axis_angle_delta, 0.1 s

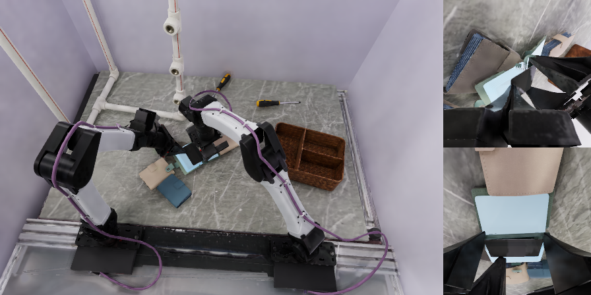R 337 51 39, 14 -9 -99, -81 -59 -6, 88. L 323 121 48, 41 -55 -73, 44 -59 68, 0. Camera -180 -46 910, 52 2 -85, 7 -100 2

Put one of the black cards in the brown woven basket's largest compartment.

right position: -0.1 0.2 0.7; rotation: 0.39 -0.92 0.02 1.6
left position: -0.4 0.3 -0.5; rotation: 0.62 0.78 0.02 1.2
